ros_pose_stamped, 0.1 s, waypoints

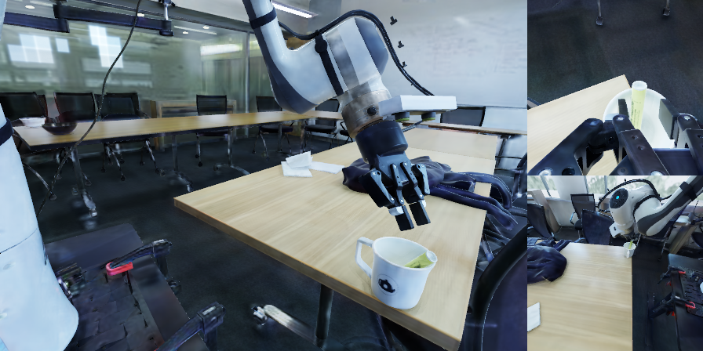R 519 -214 147, -11 -60 -79, -98 19 0, 37. Camera 81 -368 345, 60 74 -31, 78 -62 3
pose: {position: {x: 0.5185, y: -0.2141, z: 0.1465}, orientation: {x: 0.602, y: -0.731, z: 0.206, w: 0.248}}
gripper: {position: 0.0369}

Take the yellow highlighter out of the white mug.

pose: {position: {x: 0.5179, y: -0.2165, z: 0.1484}, orientation: {x: 0.608, y: -0.724, z: 0.210, w: 0.249}}
gripper: {position: 0.0373}
